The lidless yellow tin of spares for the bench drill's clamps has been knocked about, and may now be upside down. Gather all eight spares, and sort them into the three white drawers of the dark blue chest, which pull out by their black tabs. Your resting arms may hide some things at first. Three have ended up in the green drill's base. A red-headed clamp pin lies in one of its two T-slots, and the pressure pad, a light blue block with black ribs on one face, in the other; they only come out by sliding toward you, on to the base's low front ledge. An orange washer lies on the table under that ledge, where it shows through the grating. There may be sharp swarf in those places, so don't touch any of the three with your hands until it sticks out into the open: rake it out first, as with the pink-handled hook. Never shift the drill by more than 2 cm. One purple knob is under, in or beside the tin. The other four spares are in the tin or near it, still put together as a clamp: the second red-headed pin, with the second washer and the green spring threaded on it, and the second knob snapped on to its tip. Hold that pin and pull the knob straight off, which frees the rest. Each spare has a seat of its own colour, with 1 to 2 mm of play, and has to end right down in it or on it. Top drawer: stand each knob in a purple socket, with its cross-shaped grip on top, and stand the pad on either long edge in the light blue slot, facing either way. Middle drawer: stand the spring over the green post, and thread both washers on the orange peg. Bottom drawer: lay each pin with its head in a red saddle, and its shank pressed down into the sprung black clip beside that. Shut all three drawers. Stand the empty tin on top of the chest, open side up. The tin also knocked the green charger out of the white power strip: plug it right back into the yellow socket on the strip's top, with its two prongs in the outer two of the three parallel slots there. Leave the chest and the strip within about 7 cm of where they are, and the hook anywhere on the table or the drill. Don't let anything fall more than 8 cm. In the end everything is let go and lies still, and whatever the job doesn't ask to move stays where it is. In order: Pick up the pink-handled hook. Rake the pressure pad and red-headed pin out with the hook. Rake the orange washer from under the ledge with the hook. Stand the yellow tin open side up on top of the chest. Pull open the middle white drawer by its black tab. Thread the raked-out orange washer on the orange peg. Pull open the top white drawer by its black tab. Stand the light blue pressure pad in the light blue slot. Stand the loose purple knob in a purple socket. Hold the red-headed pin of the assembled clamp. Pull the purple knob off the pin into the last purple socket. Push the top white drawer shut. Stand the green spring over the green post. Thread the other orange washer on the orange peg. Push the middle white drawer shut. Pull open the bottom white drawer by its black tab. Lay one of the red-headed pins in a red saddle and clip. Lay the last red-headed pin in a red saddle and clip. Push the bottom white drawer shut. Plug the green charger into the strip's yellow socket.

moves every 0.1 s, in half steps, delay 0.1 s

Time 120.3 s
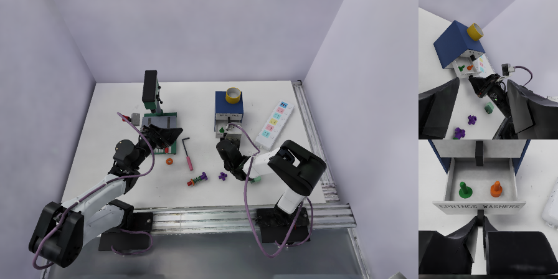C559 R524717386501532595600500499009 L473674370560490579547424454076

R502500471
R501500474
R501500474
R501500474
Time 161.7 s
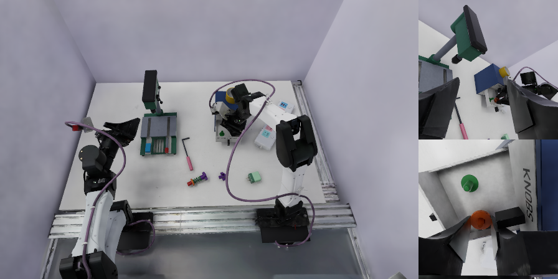C559 R528718394460591511526500597031 L434666373522489597561424478076

R497414495
R494378497498498501490
R490400499
R485440495500496500490
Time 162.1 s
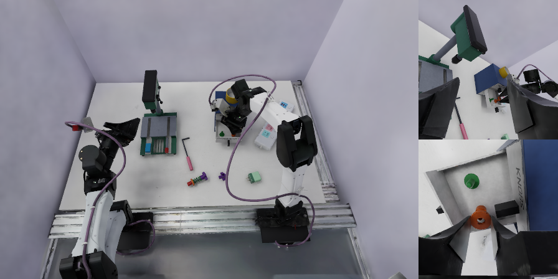C559 R527708395459591511526500597031 L434666373522489597561424478076

R497490486
R499504489496498498490
R503508498499502498490
R504510500
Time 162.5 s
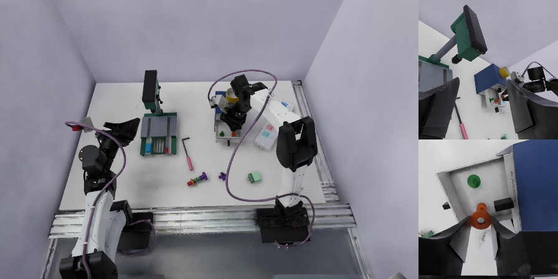C559 R527708393460591509524502597031 L434666373522489597561424478076

R505508504
R503506510
R503510510
R503512510
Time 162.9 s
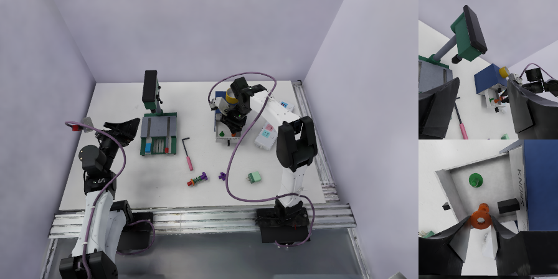C559 R527710393460591508524502597031 L434666373522489597561424478076

R500508509
R501500511
R500496512
R500496509
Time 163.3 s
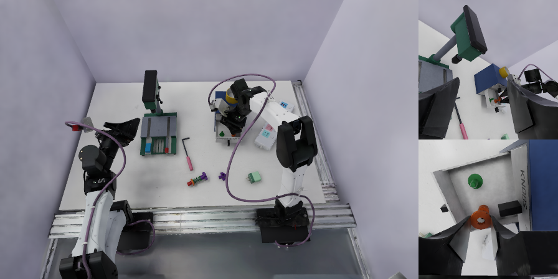C559 R527712393460591508524502597031 L434666373522489597561424478076

R502496508
R502496508
R502496508
R502496508
R502496508
R502496508
R501496506
R501496506
R501494506
R500494504
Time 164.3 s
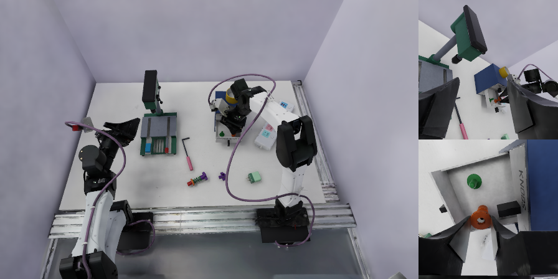C559 R527712393460591508524502597031 L434666373522489597561424478076

R500496504
hold
hold
hold
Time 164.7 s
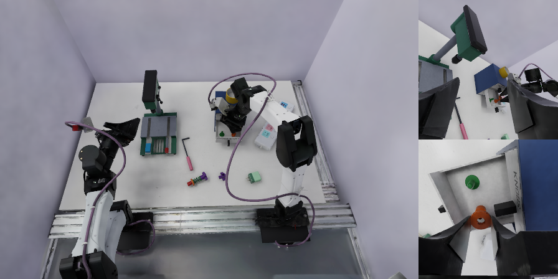C559 R527711394460591510524501597031 L434666373522489597561424478076

hold
R504506495499504498490
R507510492
R508510491
R508510491
R507510489
R507510489
R507510489
R506506490
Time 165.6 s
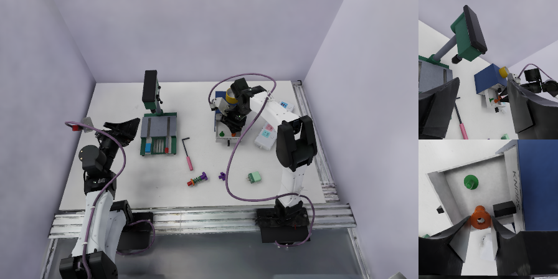C559 R528713393460591509525501597031 L434666373522489597561424478076

R504498495
R500492500
R500490500
R500490500
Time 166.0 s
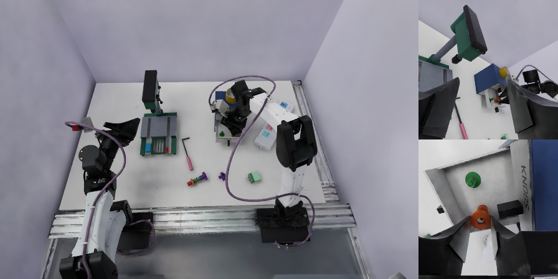C559 R528714393461592509526502596031 L434666373522489597561424478076

R500492500
R500496500
hold
hold
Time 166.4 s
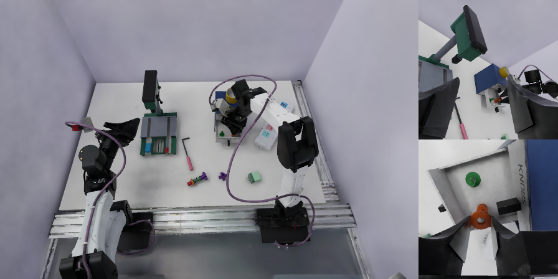C559 R528713393461591510526501596031 L434666373522489597561424478076

hold
R500506500
R500508500
R500512500
R500514500
R498518501
R498520501
R498518501
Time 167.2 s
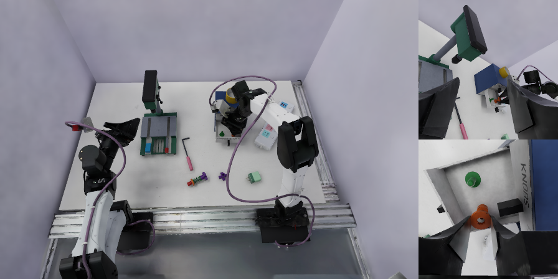C559 R528714393461591510526501596031 L434666373522489597561424478076

R498520501
R498524501
R499526498
R499522498
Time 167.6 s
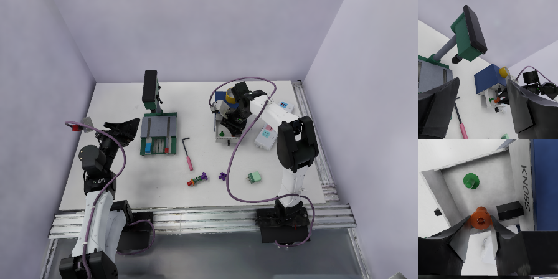C559 R528715393460591511526500596031 L434666373522489597561424478076

R499518498
R499516498
R499516498
R499516498
R499514498
R499514498
R499514498
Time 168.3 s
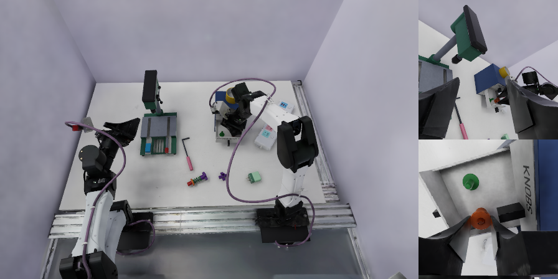C559 R528716393460591511526500596031 L434666373522489597561424478076

R501512497
R501506497
hold
hold
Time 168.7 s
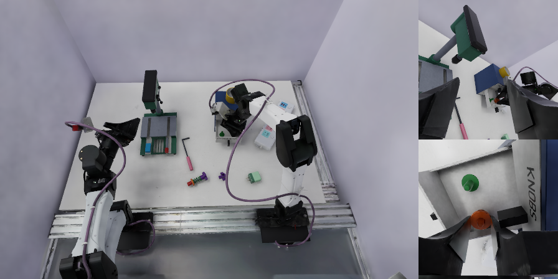C559 R528718393461591510526501596031 L434666373522489597561424478076

hold
R499500498500500500514
R499500498500500500509
R499498498500500500508
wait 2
